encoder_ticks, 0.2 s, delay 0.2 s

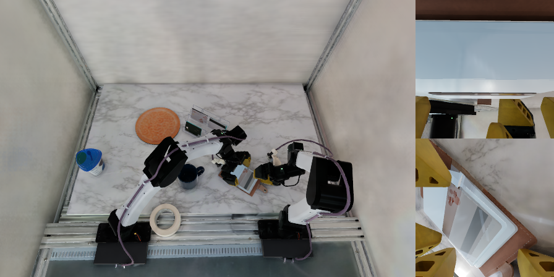R joints -10 89 34 -40 -42 -8, 206 -231 29, 7 66 -75, -8 -74 -67, 49. L joints -53 137 106 -43 34 -115, 225 -162 28, -33 -51 -79, 84 -55 0, 91. Camera -160 16 970, 51 -3 -86, -2 -100 2
1933,3057,2434,1594,1569,1955,49,1450,3605,3248,1556,2439,741,91

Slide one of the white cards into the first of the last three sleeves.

1933,3061,2436,1588,1579,1946,50,1449,3602,3249,1546,2438,742,91
